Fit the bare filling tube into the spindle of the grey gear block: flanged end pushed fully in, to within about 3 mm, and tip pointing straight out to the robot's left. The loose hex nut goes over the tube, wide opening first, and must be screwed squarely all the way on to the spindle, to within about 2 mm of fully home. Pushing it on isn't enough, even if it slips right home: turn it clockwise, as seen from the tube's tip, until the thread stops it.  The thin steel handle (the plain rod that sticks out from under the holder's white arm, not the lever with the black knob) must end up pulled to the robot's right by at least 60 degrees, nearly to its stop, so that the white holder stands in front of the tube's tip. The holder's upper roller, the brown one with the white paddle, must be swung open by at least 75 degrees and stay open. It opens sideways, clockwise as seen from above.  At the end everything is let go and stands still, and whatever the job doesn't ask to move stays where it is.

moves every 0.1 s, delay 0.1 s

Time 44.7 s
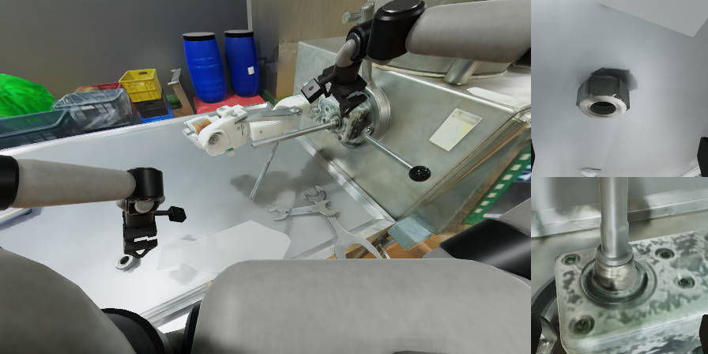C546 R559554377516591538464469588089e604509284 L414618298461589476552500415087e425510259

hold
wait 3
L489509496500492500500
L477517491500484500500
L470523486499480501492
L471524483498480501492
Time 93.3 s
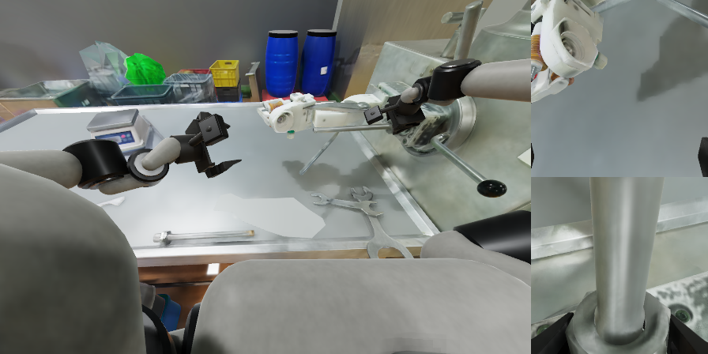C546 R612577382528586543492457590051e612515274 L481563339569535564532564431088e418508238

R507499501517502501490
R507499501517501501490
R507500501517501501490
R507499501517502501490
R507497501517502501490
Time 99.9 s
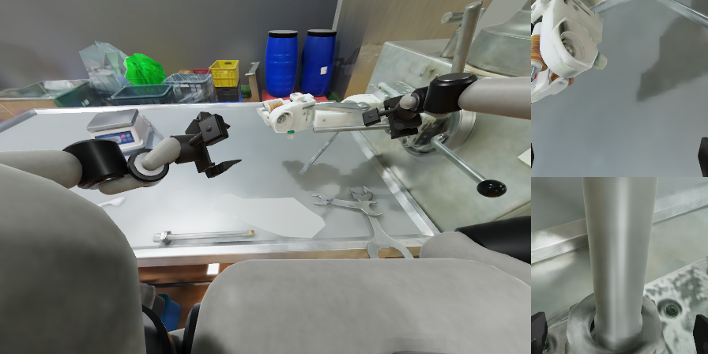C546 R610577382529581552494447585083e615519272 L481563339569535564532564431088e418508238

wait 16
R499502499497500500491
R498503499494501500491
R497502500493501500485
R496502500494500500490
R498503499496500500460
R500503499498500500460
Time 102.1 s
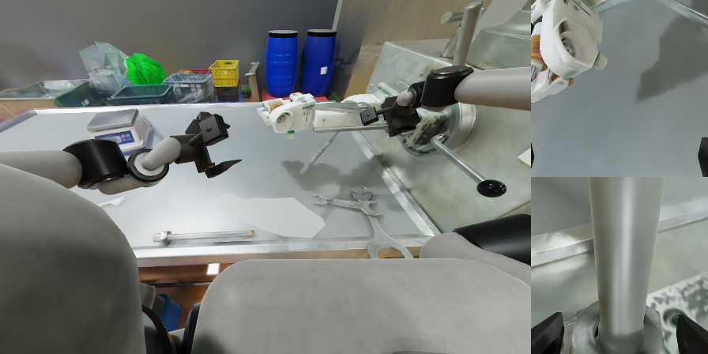C546 R608577382529585544494455589057e613517274 L481563339569535564532564431088e418508238

R500502500500500500460
R500502500500500500460
R500502500500500500460
R501502500500501500460
hold
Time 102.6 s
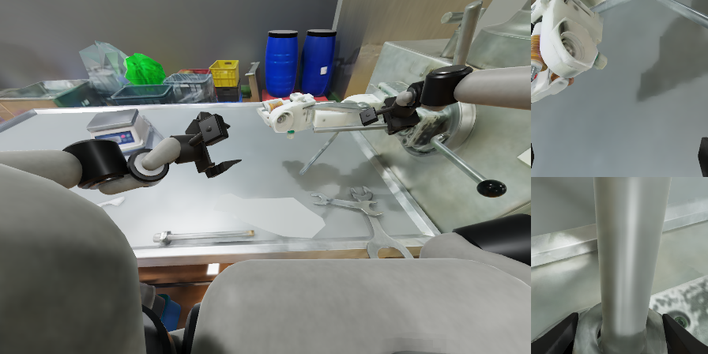C546 R608577382529585544494456590046e613517274 L481563339569535564532564431088e418508238

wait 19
R501498500
R501496499
R505496499
R508496500
R508498500
R509496501
R512496500
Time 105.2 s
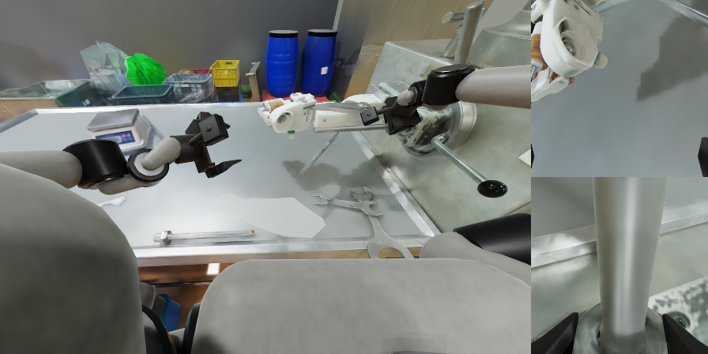C546 R609577381528586543494457590046e613517274 L481563339569535564532564431088e418508238

R514496500
R514496502509501499490
R515496503517501499490
R514496502521502500490
R514496502520503501490
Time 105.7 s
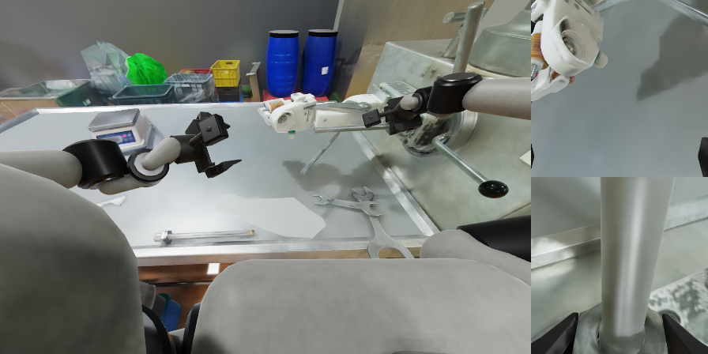C546 R609577382525580555491446583046e617521270 L481563339569535564532564431088e418508238

R514496502520503501490
R514495502520503500490
R515496502520504500490
R514496502520504500490
R514496501520503500490
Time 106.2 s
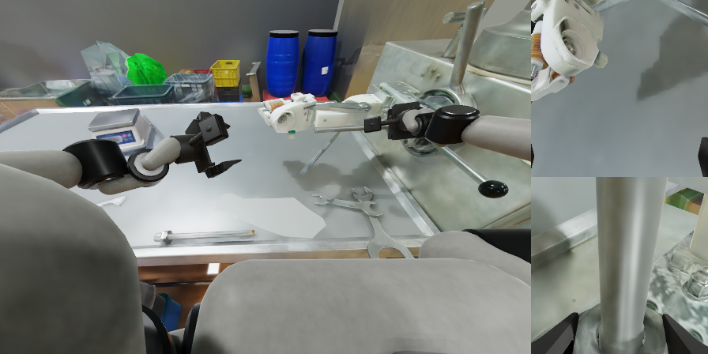C546 R609576382523559578492422562046e622534262 L481563339569535564532564431088e418508238

R514496501520503500490e504526489
R514495501519503501490
R514496501519503501490
R514496501518503501490
R514495501519503500490
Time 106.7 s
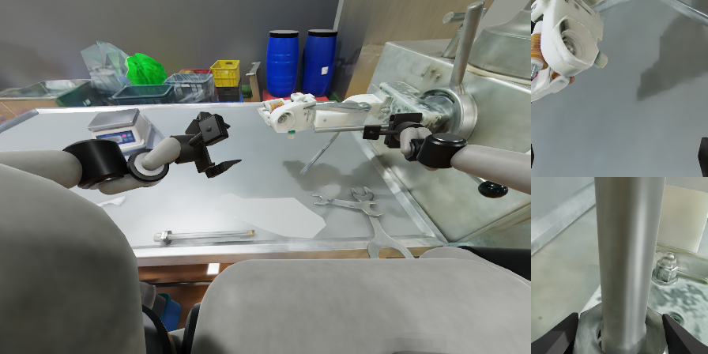C546 R609576383520531593494406533046e624543259 L481563339569535564532564431088e418508238

R514495501512503499490
R514496501504503499490
R514496501501504499490
R514495501501504499490
R514495501501504499490
R514495501501504499490
R514495501501504499490
R514495501501504499490
R514495501501504500490
R514495501501504500490
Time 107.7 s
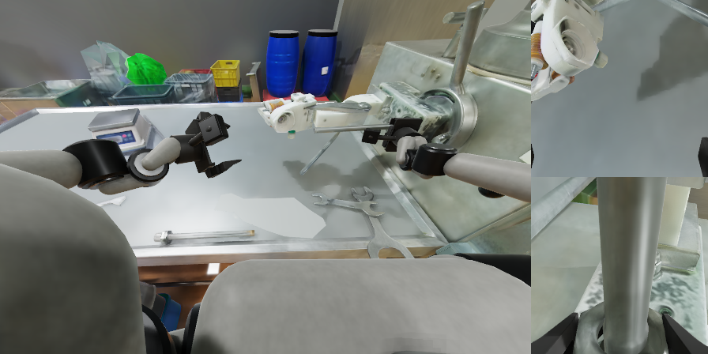C546 R609576383520520596495402521046e623544260 L481563339569535564532564431088e418508238

R514495501501503499490
R514495501501503499490
R514496501501504499490
R513495501501504499490
R514495501501504499490
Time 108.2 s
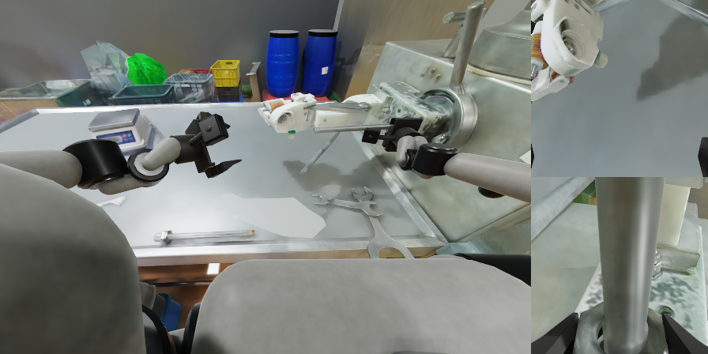C546 R609575383520520596495402521046e623544260 L481563339569535564532564431088e418508238

R514495501501503499490
R514495501501503499490
R514495501501504500490
R514496501501504500490
R514495501501504499490
R514495501501504499490
R514495501501504499490
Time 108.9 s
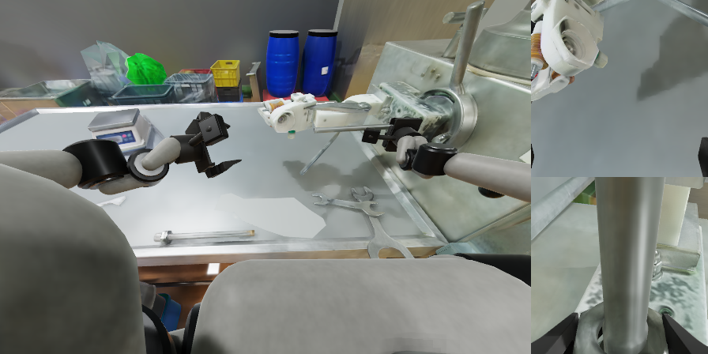C546 R609575383520520596495402521046e623544260 L481563339569535564532564431088e418508238

R514495501501504499539
R514495501501503499539
R512495501501503499534
R502497501501500500514
R500497501
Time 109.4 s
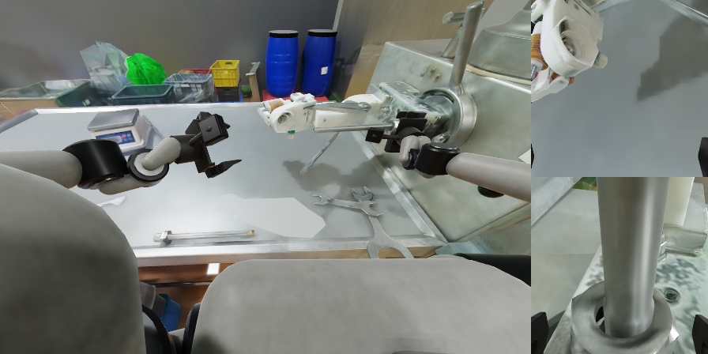C546 R613576383524520595496402521082e623544259 L481563339569535564532564431088e418508238

R499497501
hold
hold
R499501500492500499500
R497502500485501499500
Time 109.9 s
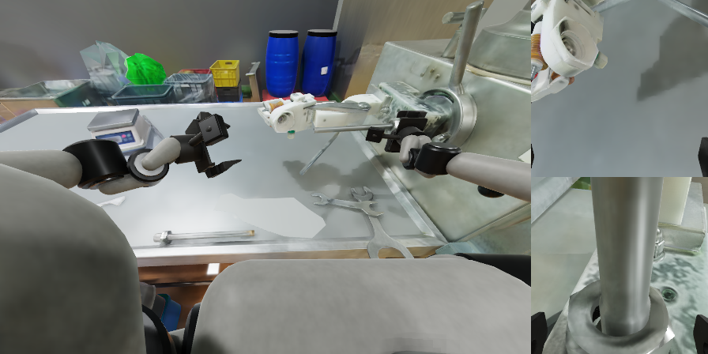C546 R613576383524522595496403523083e623544259 L481563339569535564532564431088e418508238

R496499501483501500500
R497499501483501499500
R498502500482501499500
R496502500482500499500
R496501500482500499500
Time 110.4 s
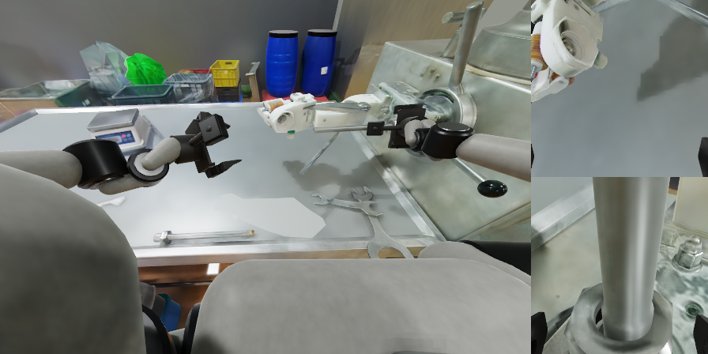C546 R613577383526549583496415552083e623538261 L481563339569535564532564431088e418508238

R496501501482500499500
R497501501481500499500
R496503500481500499500
R496502499481500499500
R497503499481500499500
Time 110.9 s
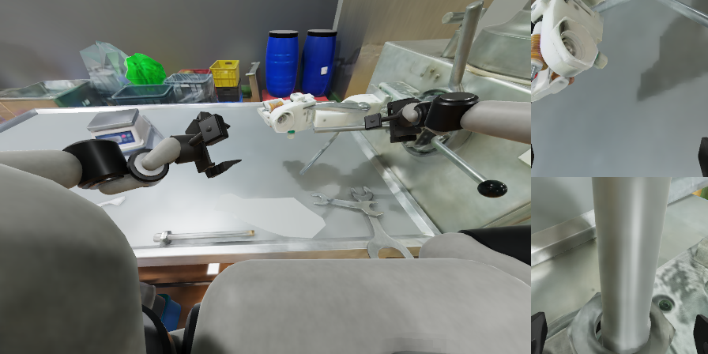C546 R611577382527573563495436577083e619526268 L481563339569535564532564431088e418508238

R497503499481500498500
R496504499481501498500
R495504499481501499500
R495503499481500499500e481490521
R497505498488499499500e490498513
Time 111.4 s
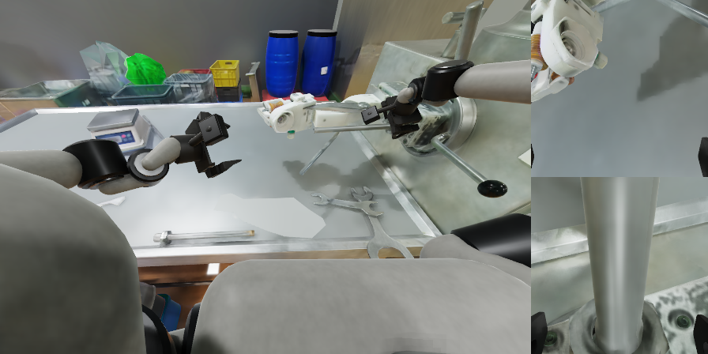C546 R610577382529589536495464593083e611516276 L481563339569535564532564431088e418508238

R498506499496500500500
R498505499
R498504499
R498503499
R498503499
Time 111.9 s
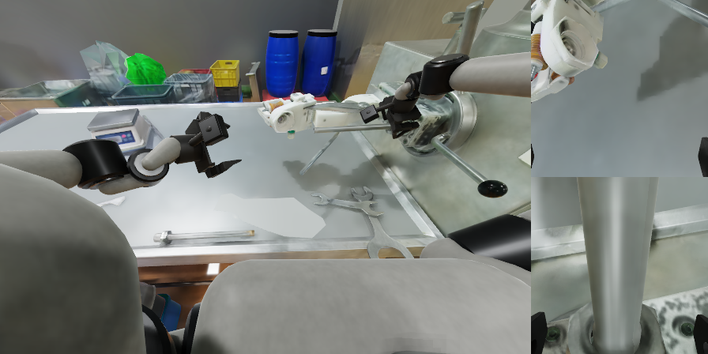C546 R610578382530590530495470595083e609515279 L481563339569535564532564431088e418508238

R498503499
R498502500
R499502500
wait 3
R501501499496500500491
R501502498493500499491
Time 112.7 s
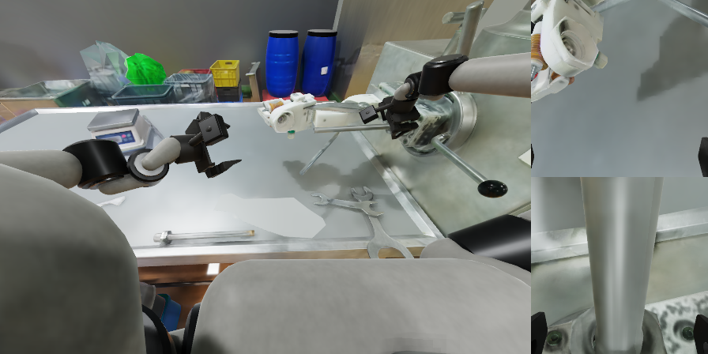C546 R609578381529591529495471596081e608515280 L481563339569535564532564431088e418508238

R502502499491500499484
R501503499491500499490
R502503499494500499460
R500503499497499500460
R501502499499500500460
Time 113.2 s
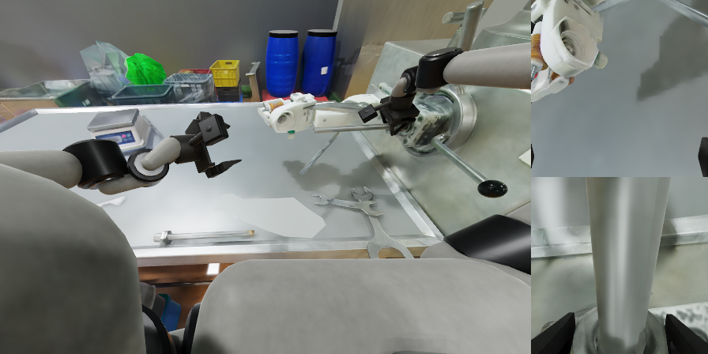C546 R609578381531593518495482598048e605514283 L481563339569535564532564431088e418508238

R501502499500500500460
R501502499500500500460
R502502500500500500460
R502501500
R501502500
R501502499
R501502499
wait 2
R501499500
R501498500
R502497501
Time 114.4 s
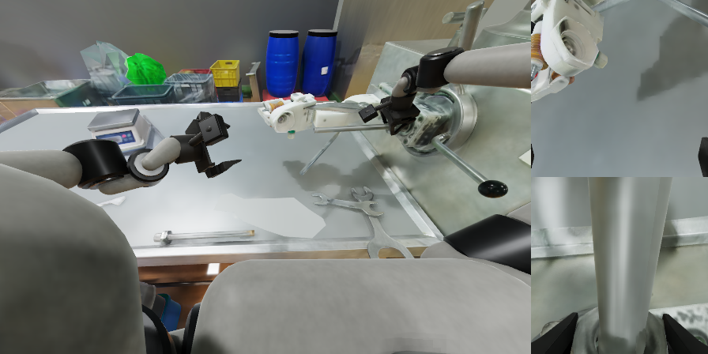C546 R610578381530594518495483598046e605513283 L481563339569535564532564431088e418508238

R503497500
R504497500
R505497500
R507496501
R509496501
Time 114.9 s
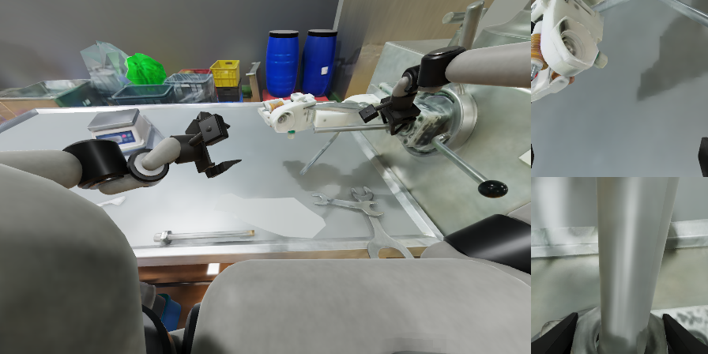C546 R610578381530594518493484598046e605513283 L481563339569535564532564431088e418508238

R511497501
R511497502
R507497502
R507497502
R507497501
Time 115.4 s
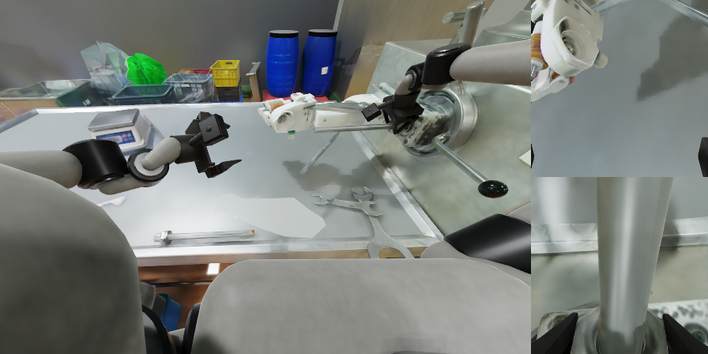C546 R611578381529594517493484599046e606514282 L481563339569535564532564431088e418508238

R507497501
R507497502
R507498502
R507497502
R507497502
R507497502
R507497502
R507497502510501499490
R507497503518501500490
R508497504523501500490
R505496503523501501490
R505496502522501501490
R504496502522500502490
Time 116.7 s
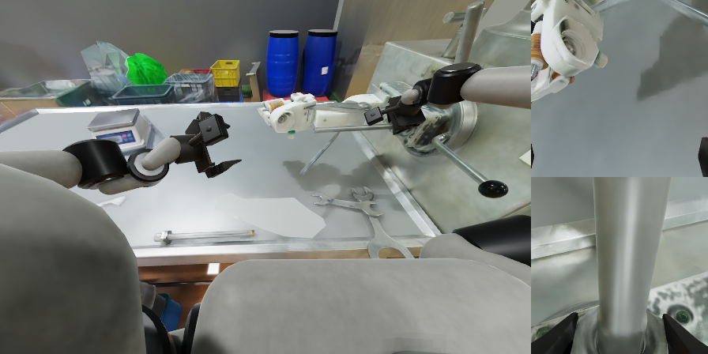C546 R612577382529585544493456589046e614519273 L481563339569535564532564431088e418508238

R503497501522500502490
R503497501522501502490
R503496501522501501490
R503496501522501501490
R503496501522501502490
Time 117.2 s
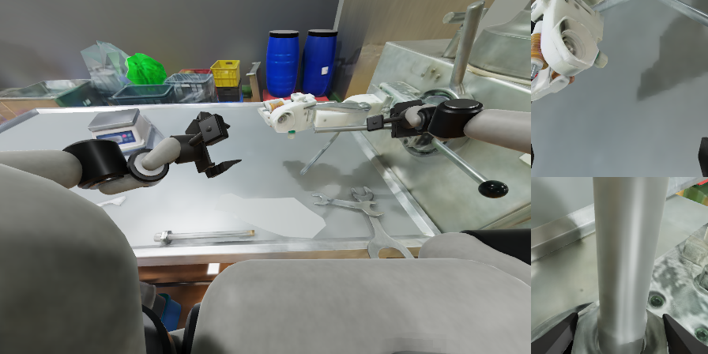C546 R612576383526563573493426567046e622532263 L481563339569535564532564431088e418508238

R503496501522500502490
R503496501522500501490
R503495501522501500490
R503495501521501501490
R504495501521501500490
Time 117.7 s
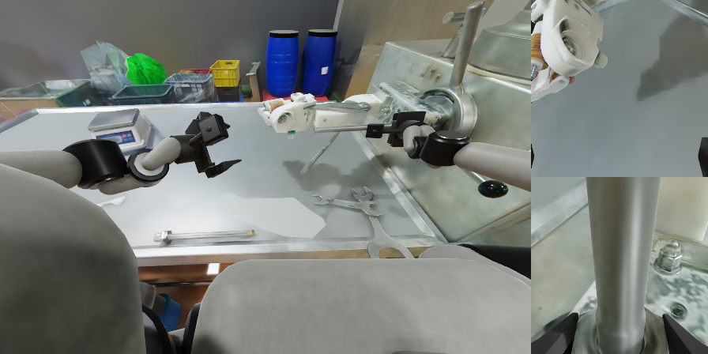C546 R612575383523533592495406535046e624542259 L481563339569535564532564431088e418508238

R503495501513501500490
R503496501505500500490
R503498500
R503496500
R503497500
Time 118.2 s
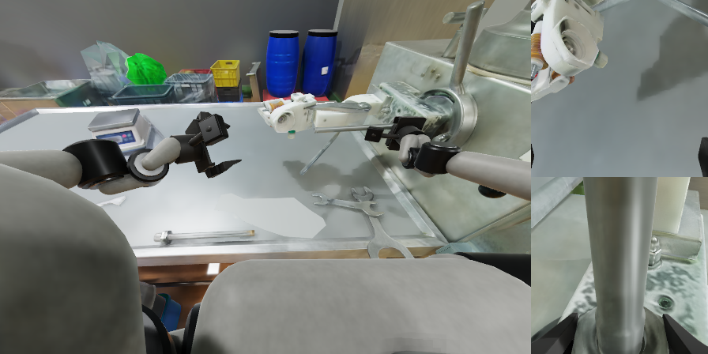C546 R612575383522520595496402521046e623544260 L481563339569535564532564431088e418508238

R502497500
R503497500
R503498500
R502498500
R502498500501501499539
R502497500501501499539
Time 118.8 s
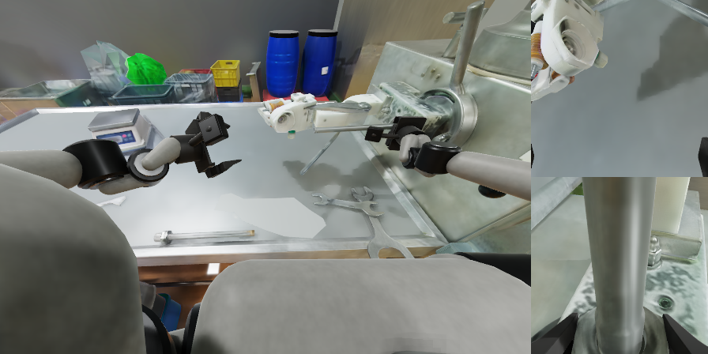C546 R612575383522520595496402521047e623544259 L481563339569535564532564431088e418508238

R502498501501501500535
R498500501500500500514
R498501501
R497501500
R498501500
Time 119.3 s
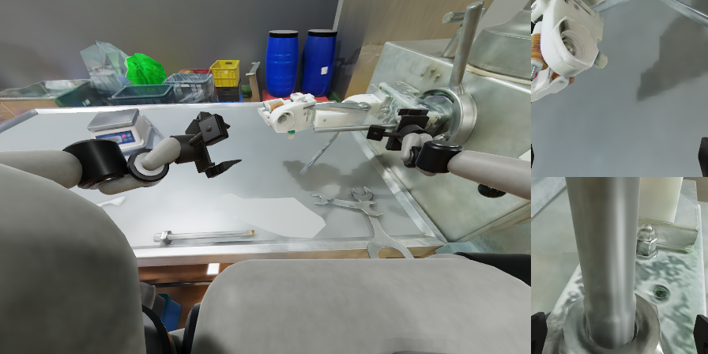C546 R614574383524519595496402520083e623544259 L481563339569535564532564431088e418508238

hold
R499502500492500500500
R498504500485500499500
R498500500483500499500
R500499499483501499500
R500503498482501500500
R498503498482501500500
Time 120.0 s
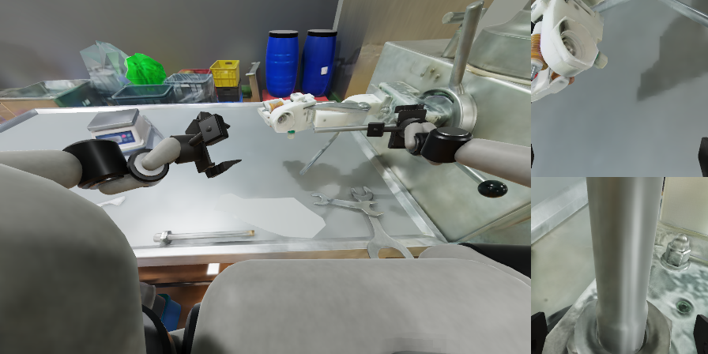C546 R613576383526543587495411546083e623540260 L481563339569535564532564431088e418508238

R498502499482501499500
R497503500481500499500
R499502500481500499500
R498503499481500499500
R498503499481500499500
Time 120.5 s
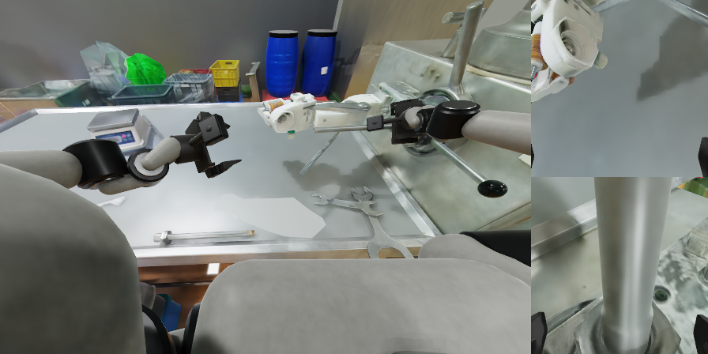C546 R613577382528568568495430571083e621530265 L481563339569535564532564431088e418508238

R498503498481500499500
R499504498481500499500e486481517
R498504498481500499500
R498503499481500499500
R497507497480500499500
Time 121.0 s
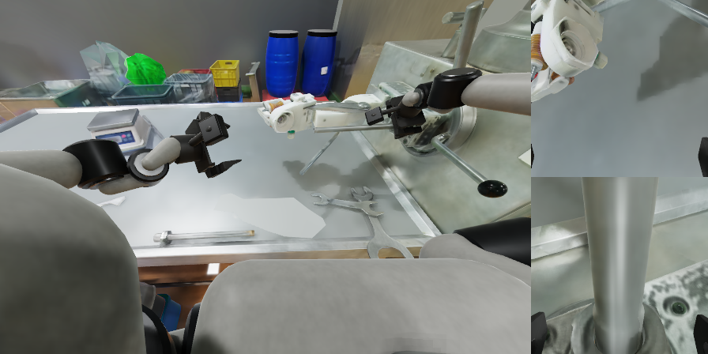C546 R613577382529585544495456590083e615519273 L481563339569535564532564431088e418508238

R498505498488500500500
R498503499496500500500
R498504498
R499504497
R499504497
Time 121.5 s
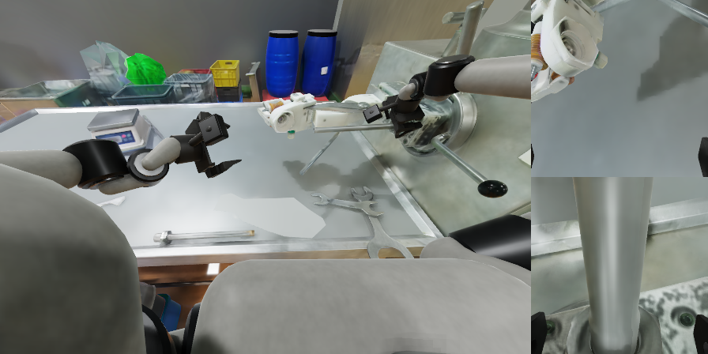C546 R612577382530590533495467594083e610516278 L481563339569535564532564431088e418508238

R499504498
R500503498
R500502499
hold
hold
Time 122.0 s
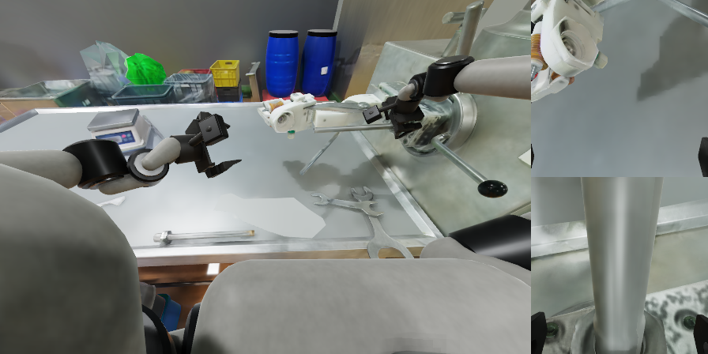C546 R612578382530590532495468595083e610516278 L481563339569535564532564431088e418508238

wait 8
R500501500500500500460
R500501500500500500460
R500501500500500500460
R500501500500500500460
R500501500500500500460
